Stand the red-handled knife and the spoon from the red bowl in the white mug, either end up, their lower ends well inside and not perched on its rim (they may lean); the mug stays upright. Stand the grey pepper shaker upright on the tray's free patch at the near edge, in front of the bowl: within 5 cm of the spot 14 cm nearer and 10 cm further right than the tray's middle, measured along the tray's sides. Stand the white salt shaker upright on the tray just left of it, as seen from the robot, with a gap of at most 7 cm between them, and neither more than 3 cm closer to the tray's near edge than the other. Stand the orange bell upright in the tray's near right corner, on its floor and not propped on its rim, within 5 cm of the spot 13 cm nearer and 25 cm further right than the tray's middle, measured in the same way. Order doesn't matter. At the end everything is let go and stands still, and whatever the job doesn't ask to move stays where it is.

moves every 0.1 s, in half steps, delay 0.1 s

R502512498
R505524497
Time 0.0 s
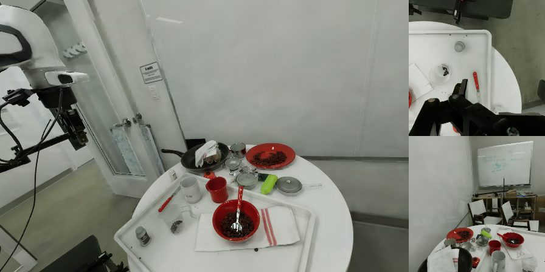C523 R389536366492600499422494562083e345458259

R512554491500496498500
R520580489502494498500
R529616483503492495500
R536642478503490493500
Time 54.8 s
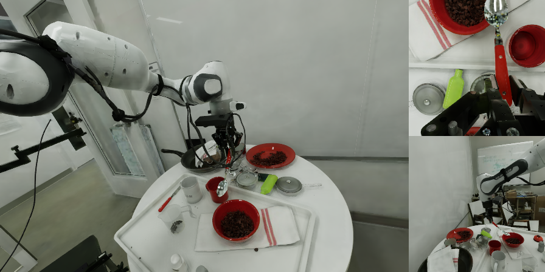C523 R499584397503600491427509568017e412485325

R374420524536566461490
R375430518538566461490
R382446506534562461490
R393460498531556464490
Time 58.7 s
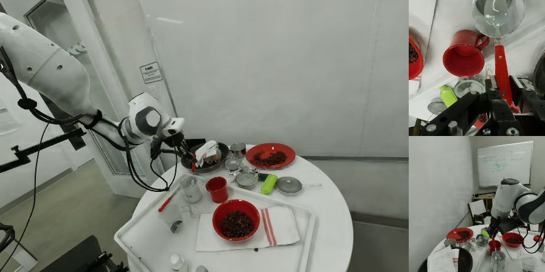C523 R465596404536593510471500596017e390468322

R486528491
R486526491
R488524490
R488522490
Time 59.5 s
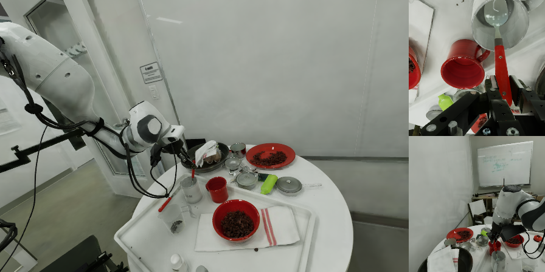C523 R463602404536593510471500596017e390470325

R494504493
R494502493
R494502493
R494502493
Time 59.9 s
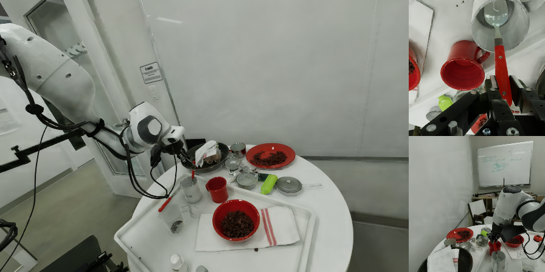C523 R462603403536593510472500596017e390470325

R497500495
R497498497
hold
hold
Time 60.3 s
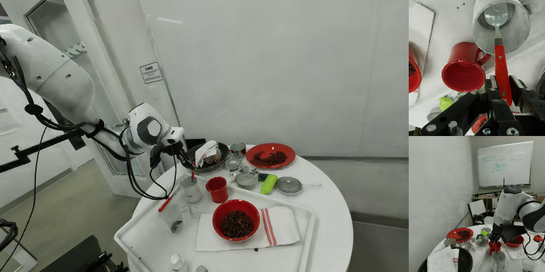C523 R462603403536593510472500596017e390470325

hold
hold
hold
hold
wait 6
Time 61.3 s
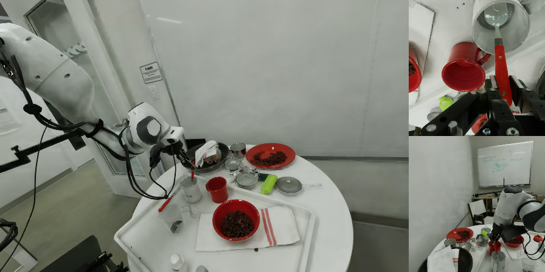C523 R462603403536593511472500596017e390470325

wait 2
R500502500498500500522
R500502500498500500522
R500502500498500500522
R500502500498500500514
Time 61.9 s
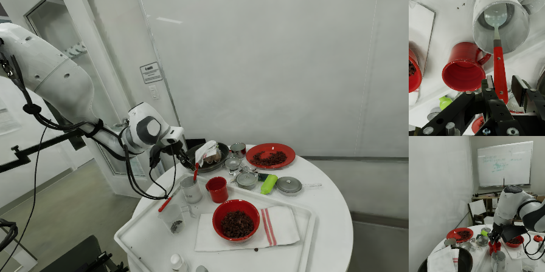C523 R462603403536593511472500596037e390470325

R500502500498500500505
hold
hold
hold
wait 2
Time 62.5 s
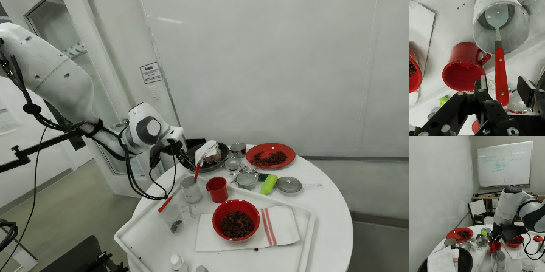C523 R462603403536593510472500596040e390470325

hold
hold
hold
hold
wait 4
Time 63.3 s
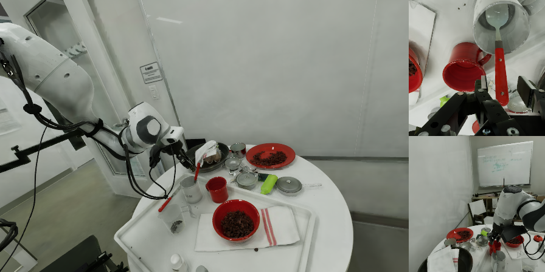C523 R462603403536593510472501596040e389470325

hold
R500490498
R496480499
R472468496497488505500
R447460493494478510500
R411476489489462517500
R387496480484450522500
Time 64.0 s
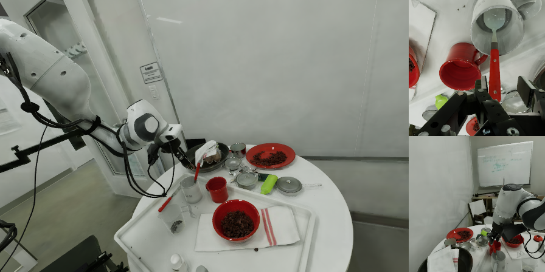C523 R457600405532594510462503593040e389468323

R373526473483442526500
R373548471481438527500
R379570472481438527500
R386584477481438527500
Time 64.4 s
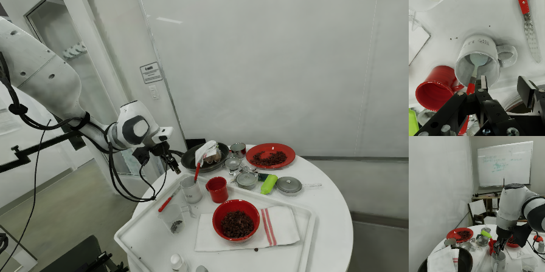C523 R435607402515599506431506572040e389467321

R399602482483444524500
R409618488485448524500
R433620493490462519500
R454614498493472516500
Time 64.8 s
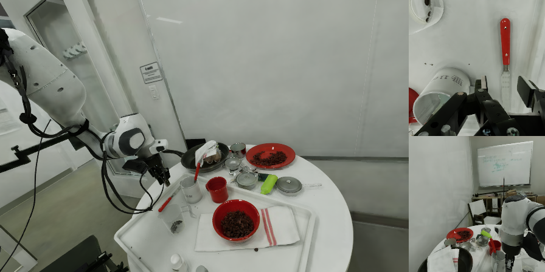C523 R420622399503600499414503551040e393472325

R481590506498486509500
R497568513503494505500
R506542517507498503500
R510524516508500500500
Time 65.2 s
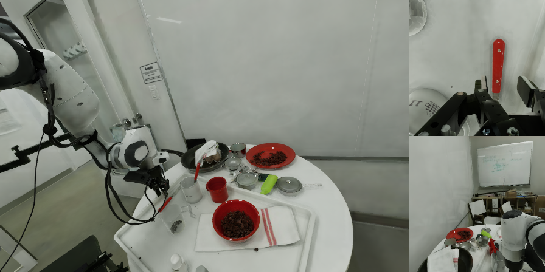C523 R417631398499600496411501546040e396477330

R511512514508500498500
R510508510508502498500
R510508508506502499500
R510508508506502499500
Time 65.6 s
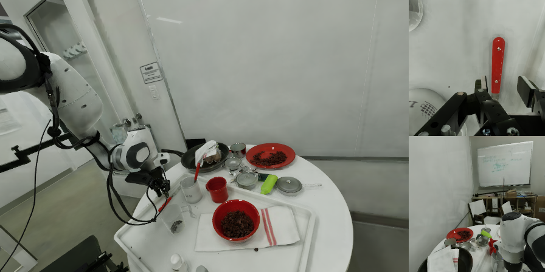C523 R417631400500600497411501546040e397478331

R507508505
R507508503
R504506499
hold
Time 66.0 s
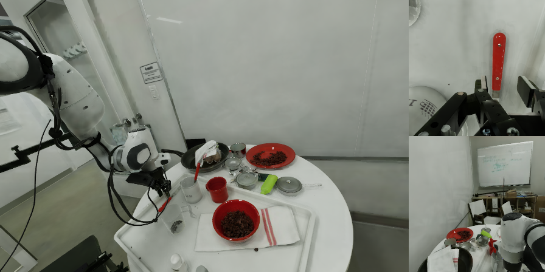C523 R418632400500600499412500547040e397479331

hold
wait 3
R503508503
R506520507
R504534507
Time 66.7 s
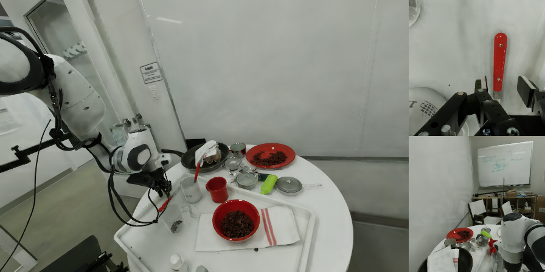C523 R418633400500600499412500547040e398480332

R504546507
R499548504
R497542503
R497532505
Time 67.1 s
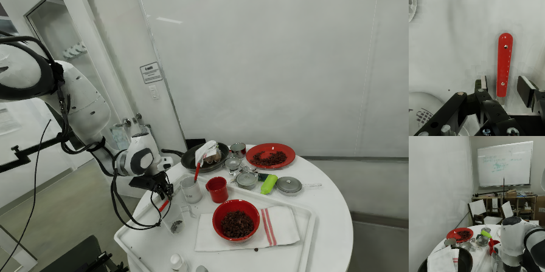C523 R419639400499600499412500547040e399483334

R497522505
R499512506
R499506506
R499504504
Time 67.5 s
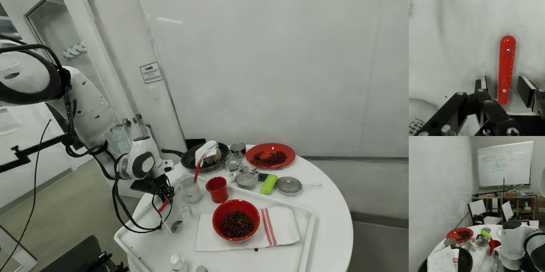C523 R419641400499600499411500546040e400485336

R499504504
R499504504
R497504505
R497502503
hold
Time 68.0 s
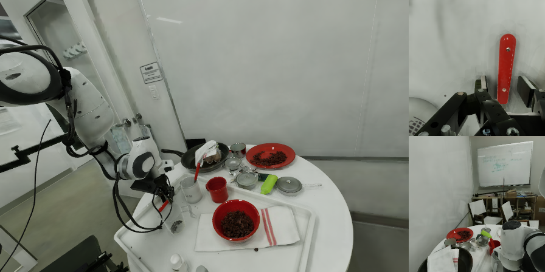C523 R418642400500600499411500546040e399485336

hold
hold
hold
hold
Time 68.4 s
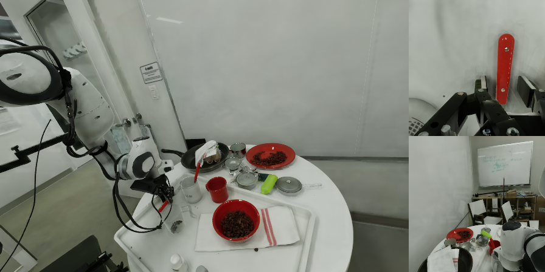C523 R418642400500600499412501547040e399485337

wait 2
R500500500500500500460
R500500500500500500460
R500500500500500500463
R499500496500500500473
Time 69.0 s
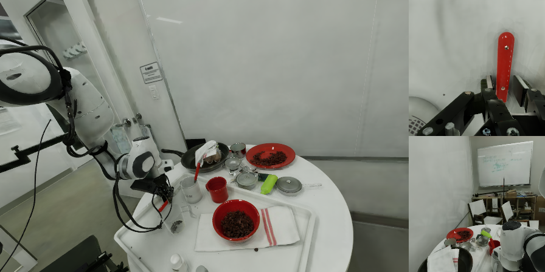C523 R419641401500600500412501547017e399485337

R499500494500500500482
R499500494500500500485
R499500494500500500485
R499500494500500500485
R499500494
R499500494
R499500494
R499500494
R499488494
R499474494
R499440494
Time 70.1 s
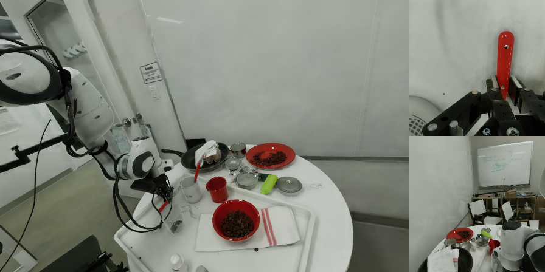C523 R418641400500600500412501547015e399484335

R499406496
R506358499496496499490
R507322494490490500490
R524310486477476497490
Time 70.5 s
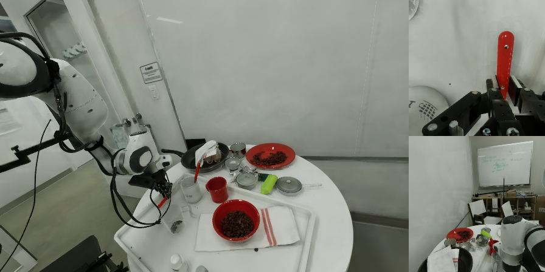C523 R421626401503600498411504544015e395476329

R539312481466462493490
R553334480455450490490
R564356485450442487490
R570380492445436486490
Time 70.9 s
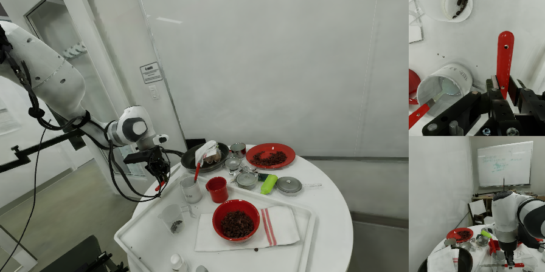C523 R430603396513597478404518520015e390469323

R571398496443434484490
R574410500441434485490
R577418503439434485490
R581428504437434485490
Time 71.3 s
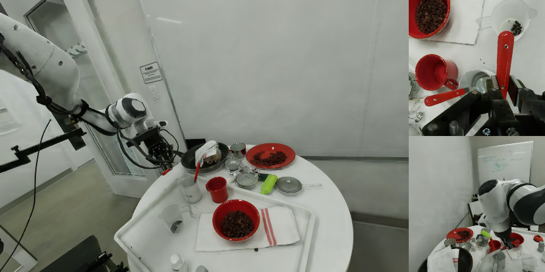C523 R440591394532587461405528485015e388469324

R583434506437436485490
R581438506437436484490
R579440505437436484490
R577442505437436484490
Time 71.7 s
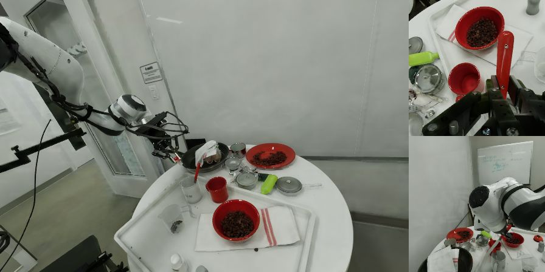C523 R456582393559565453424526441015e388472329

R577444503437438484490
R568452501441442485490
R558460495445448484490
R540470495454460488490
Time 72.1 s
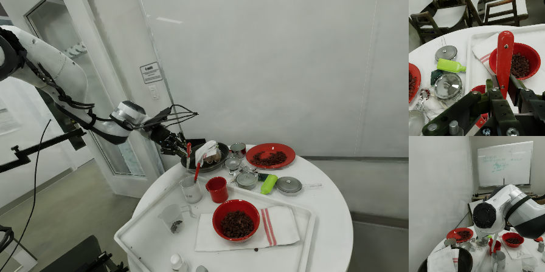C523 R466578393577548458446514417015e387473331

R526478496463468490490
R513488501474478494490
R505494505481486496490
R499494506487492499490
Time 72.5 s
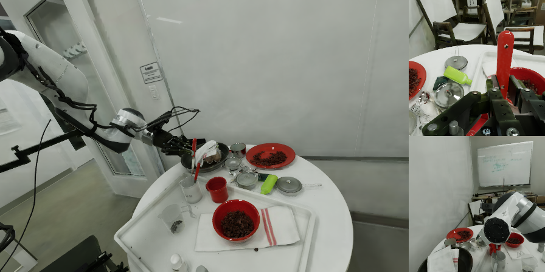C523 R470577392585538463459503409015e387474331

R500492508492496500490
R500488508
R500486508
R500484508
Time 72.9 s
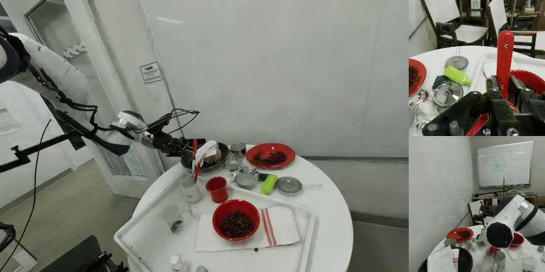C523 R470578392585537464460501408015e387474331

R500484508
R499486506
R499486506
R498488502
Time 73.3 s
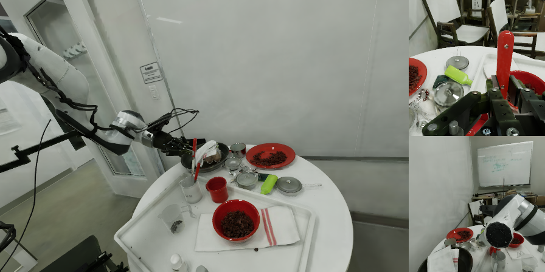C523 R470577393586537464461500408014e387474332

R500492498
R497496495
R497498495
R497500495
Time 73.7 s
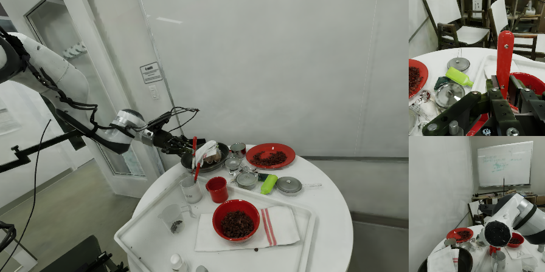C523 R470576393586536464461500408015e386474332

R497500497
R497502497
R497502497
hold
hold
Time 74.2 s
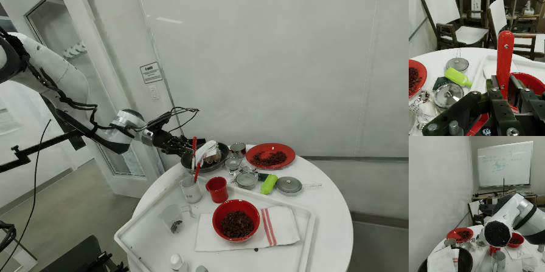C523 R470576393585536463460500408014e386474332

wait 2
R493518504
R487536505
R477562509
R470588513
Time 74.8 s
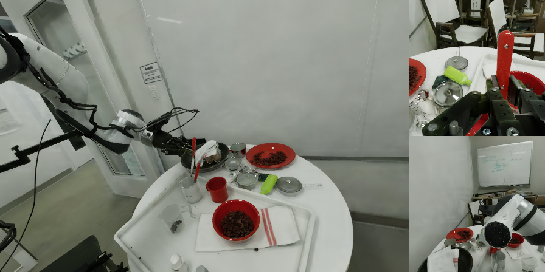C523 R468580393585537463461499408014e386476333

R476582514
R477586517
R480582519
R482576520
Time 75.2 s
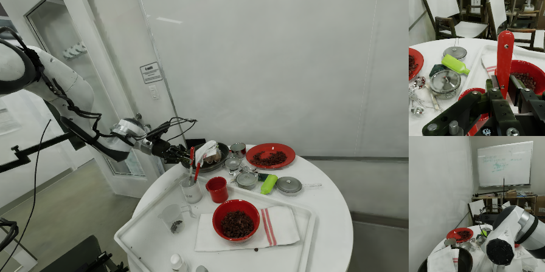C523 R464589394585537463461498408014e386479337

R487558517
R489552517
R491546514
R490544512
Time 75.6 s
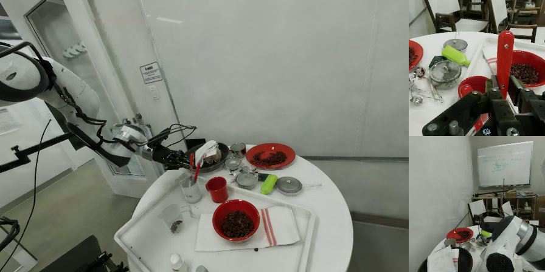C523 R462596395585537463461498408014e387484341

R490542512
R492540510
R492536510
R492536508
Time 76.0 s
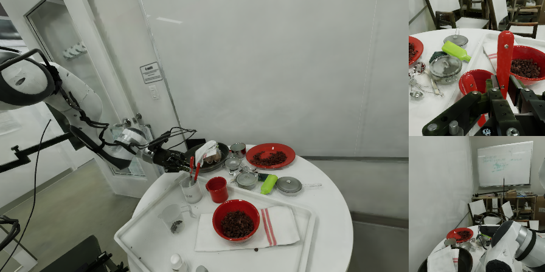C523 R461600396585537463461498408014e387486343

R492534508
R494532508
R495526507
R497522507
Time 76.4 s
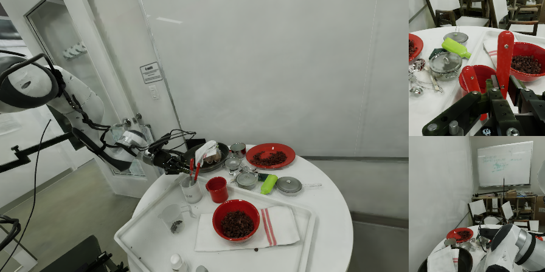C523 R460602397585537463461498408014e387488344

R497518505
R497516505
R497516505
R497516503
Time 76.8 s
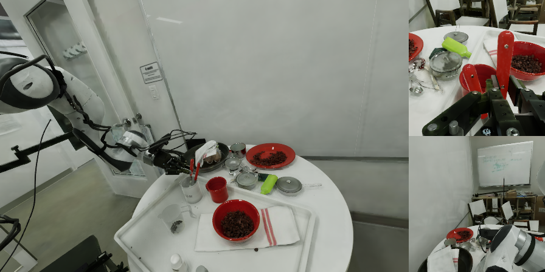C523 R460602397585537463461499408014e387488345

R498516502
R500512502
R502508502
hold
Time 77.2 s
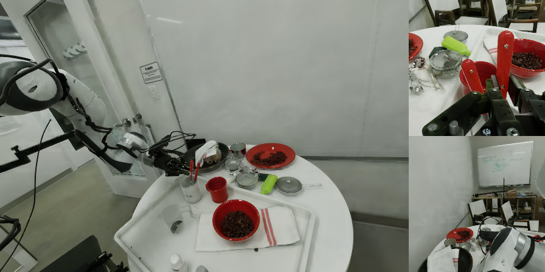C523 R459604397585536463460500408014e387490345

hold
hold
hold
hold
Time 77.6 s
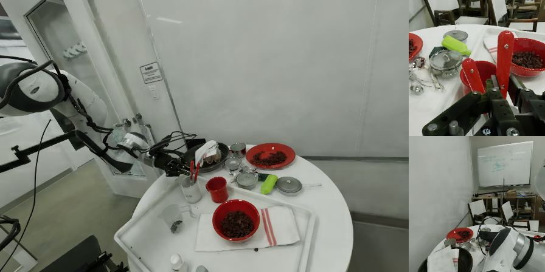C523 R460605397585537463460500408014e387490346

hold
hold
hold
R500496500500498500540
R498496500500498500540
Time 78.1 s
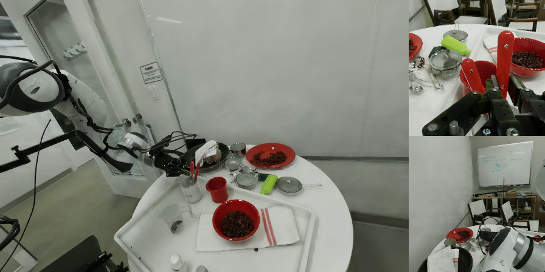C523 R460605397585537463460500408020e388490346

R498496500500498500540
R498496500500498500530
R492492502500498500521
R487490505500498500512
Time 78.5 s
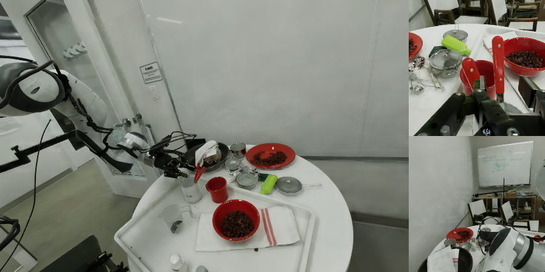C523 R459605398585537463460500408052e387490346

R468476513
R451464519
R439434522
R433412523
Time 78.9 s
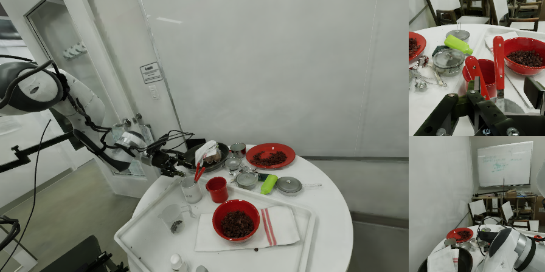C523 R455601401586536464461501408055e386488345

R444402515
R456404506
R472426496
R483448487
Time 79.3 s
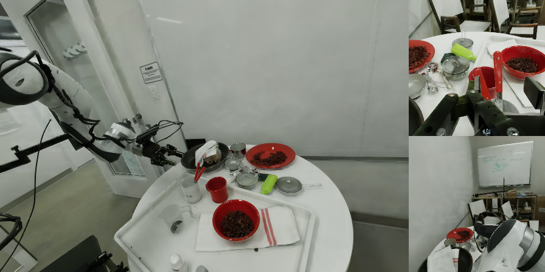C523 R448587405586536465461502408055e382483342

R488474484497504505500
R490492484497502505500
R490500484
R491502486
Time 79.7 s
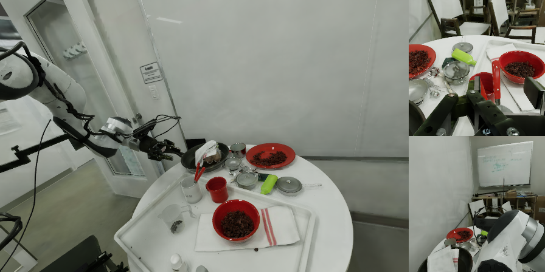C523 R448583404586536464461502408055e381480340

R491502488
R492500490
R492500492
R495498495
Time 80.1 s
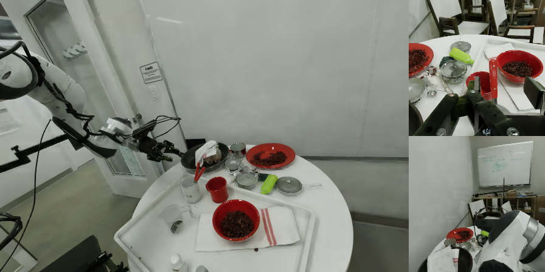C523 R447584403585537463460501408055e381480339

hold
hold
hold
R502504502
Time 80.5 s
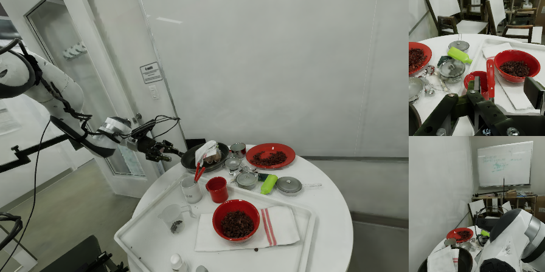C523 R447583402585537463460500408055e380479339

R503504503
R503504503
R501504504
R501504504
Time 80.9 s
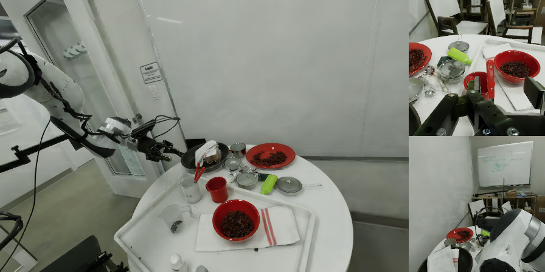C523 R447583403585537463460500408055e380479339

R501504504
R500502502
hold
hold
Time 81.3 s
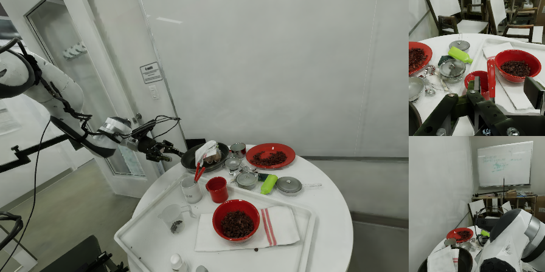C523 R447583403585537464461500408055e380479339

hold
hold
hold
hold
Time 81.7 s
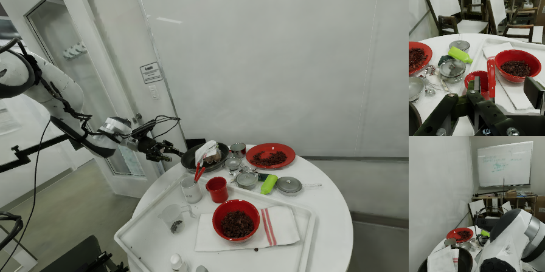C523 R447583403585537464461500408055e380479339

hold
hold
hold
hold
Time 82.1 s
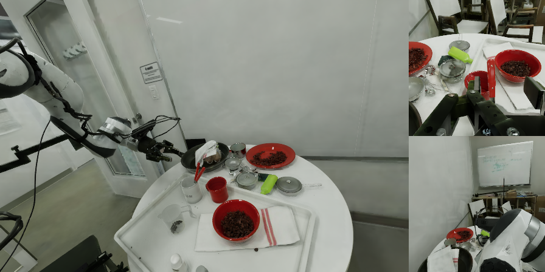C523 R447583403585537464461500408055e380479339

hold
hold
hold
hold
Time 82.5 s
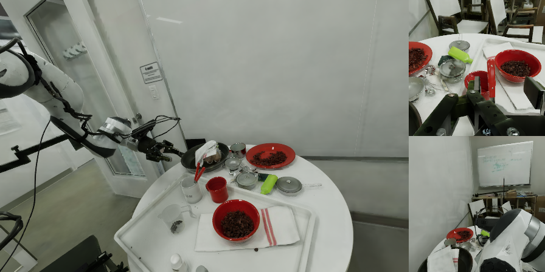C523 R447583403585537464461500408055e380479339

done
